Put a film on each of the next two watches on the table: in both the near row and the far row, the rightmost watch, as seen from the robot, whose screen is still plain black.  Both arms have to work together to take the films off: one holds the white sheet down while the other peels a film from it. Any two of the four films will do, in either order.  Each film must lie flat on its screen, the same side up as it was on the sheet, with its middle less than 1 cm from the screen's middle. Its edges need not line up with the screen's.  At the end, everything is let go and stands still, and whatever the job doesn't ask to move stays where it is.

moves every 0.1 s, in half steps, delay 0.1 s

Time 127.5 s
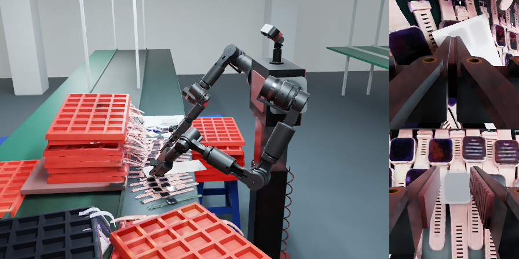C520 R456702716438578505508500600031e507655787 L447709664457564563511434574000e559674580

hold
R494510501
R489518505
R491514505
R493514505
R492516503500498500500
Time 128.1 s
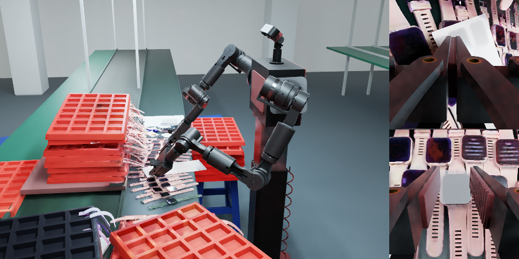C520 R454706716438578504508500600031e507656789 L447709664457564563511434574000e559674580

R494512503
R496510502
R498510502
R500510502
R500508500
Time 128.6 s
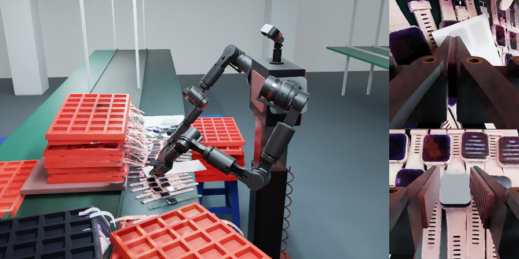C520 R454708717438579504507500600031e507657790 L447709664457564563511434574000e559674580

R500506500
hold
hold
hold
R498500500500500500512
R498500500500500500512
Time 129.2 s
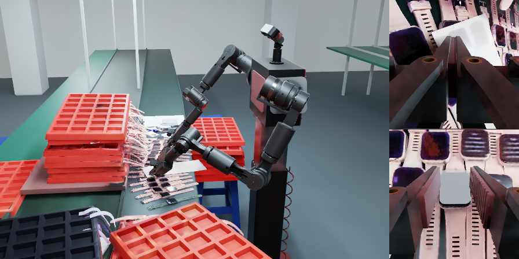C520 R453709717438578504507500600033e507657790 L447709664457564563511434574000e559674580

R500500500500500500509
hold
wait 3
R500494500
R500486500
R502478500
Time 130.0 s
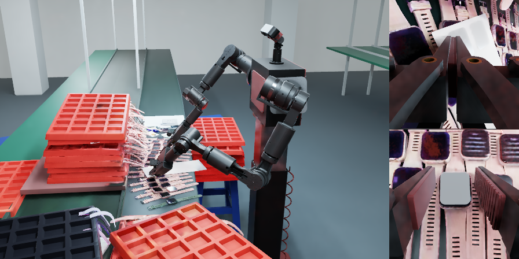C520 R454709717438579504507500600041e507657790 L447709664457564563511434574000e559674580

R504474500
R504472498
R506474499
R504484498
R502494498
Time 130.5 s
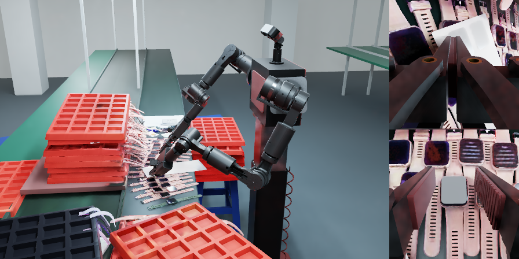C520 R455703717438579504507500600041e506655788 L447709664457564563511434574000e559674580

hold
hold
R497502474500492498500e501496488
R494504407500472498500e506492462
R495504337500454498500e511484437
R505502303498444500500e516478421
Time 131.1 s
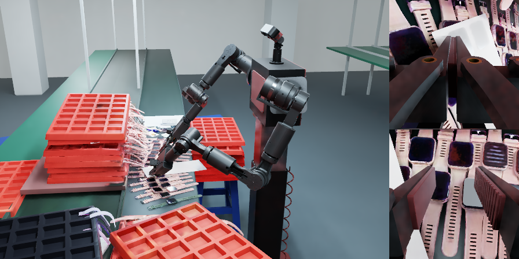C520 R454704694440579490482498598041e507653782 L447709664457564563511434574000e559674580

R511498322498450502500e517478431
R513496381498468500500e513484451
R507498449498486500500e506492479
R503500488
hold
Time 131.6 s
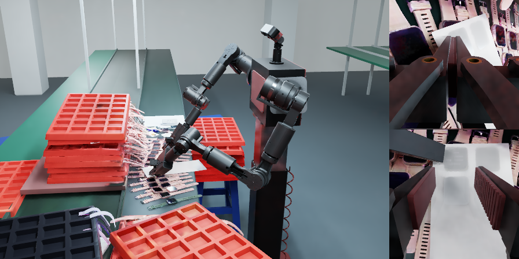C520 R455702673443578476462500592041e509651772 L447709664457564563511434574000e559674580

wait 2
R498510500
R498520500
R498524502
R498524502
R498520502e492494503
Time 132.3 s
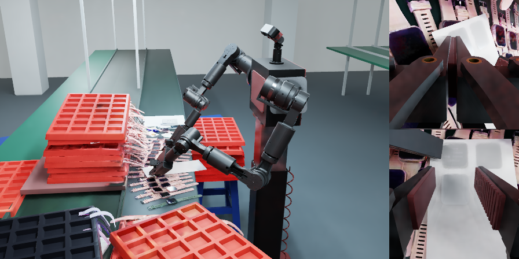C520 R455706673443578476462500592041e510651773 L447709664457564563511434574000e559674580

R500516502e490492503
R498512504
R500508500
R500506500
R500504500
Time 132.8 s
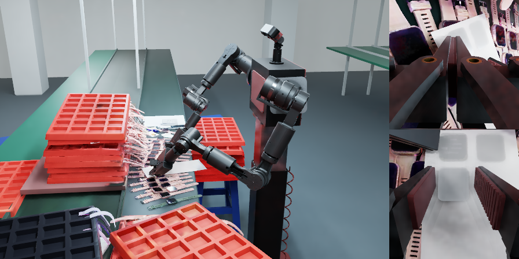C520 R455709673443579477462500592041e509651774 L447709664457564563511434574000e559674580

hold
Re494492499
R498500500500502500486e492492499
R500502500500500500486
R500500498500500500491
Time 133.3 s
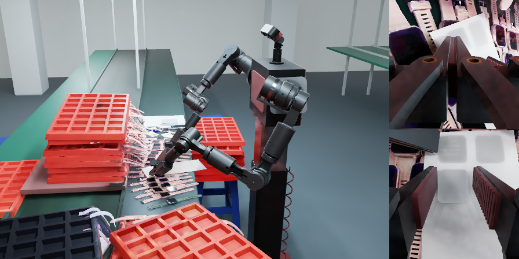C520 R454709673442578477462500593031e508650774 L447709664457564563511434574000e559674580

hold
hold
hold
R500496502
R500490500
R500484500
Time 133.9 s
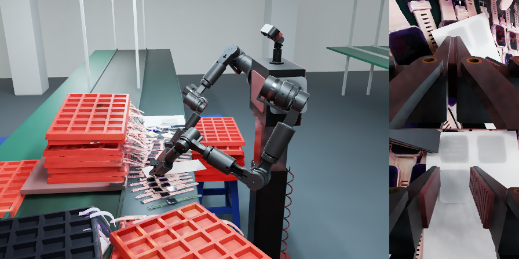C520 R455709673443579477462500593031e508650773 L447709664457564563511434574000e559674580

R500476500
R502472500
R502472500
R502472500e484482498
R500472500e482480498
